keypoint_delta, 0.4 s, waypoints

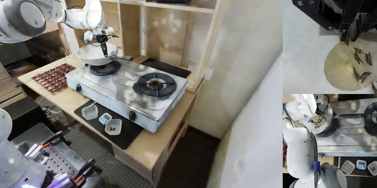R -250 462 938, 6 100 1, 27 -1 -96, 15. Camera 624, 0 65 76, 100 1 0

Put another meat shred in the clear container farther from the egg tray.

R501508500498500505500500496
